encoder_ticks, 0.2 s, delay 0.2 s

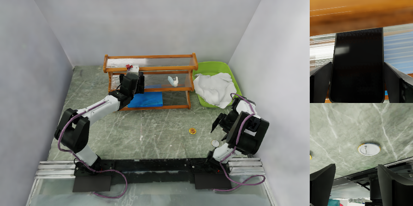R joints -28 89 53 -63 -4 13, 165 -370 57, -10 14 -99, -67 -74 -4, 64. L joints -33 94 65 1 -25 -12, 426 103 181, 90 -8 -42, -10 -99 -2, 78. Camera -186 9 956, 53 -3 -85, -2 -100 2
1726,3066,2649,1330,2004,2197,64,1668,3118,2785,2056,1760,1916,78

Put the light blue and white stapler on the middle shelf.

1692,3093,2665,1250,2012,2180,65,1671,3118,2766,2075,1772,1916,37
